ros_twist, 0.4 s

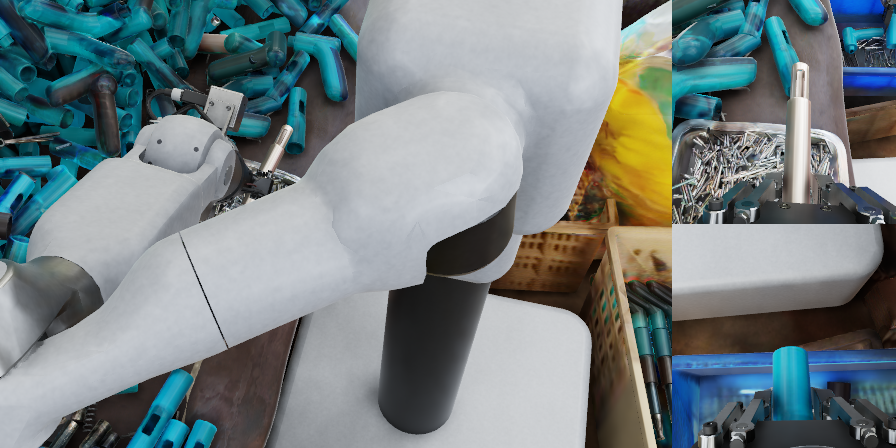R 17 -421 -115, 2 27 -96, 100 -7 0, 30. L 255 -70 78, -5 -55 -83, -100 10 0, 21. Camera -6 581 992, 13 -55 -82, -97 -23 0

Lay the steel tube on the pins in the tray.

right_twist: {linear: {x: -0.027, y: -0.044, z: -0.134}, angular: {x: -0.05, y: -0.01, z: 0.01}}
right_gripper: {position: 0.000}
left_twist: {linear: {x: 0.000, y: 0.000, z: 0.000}, angular: {x: 0.00, y: 0.00, z: 0.00}}
left_gripper: {position: 0.000}
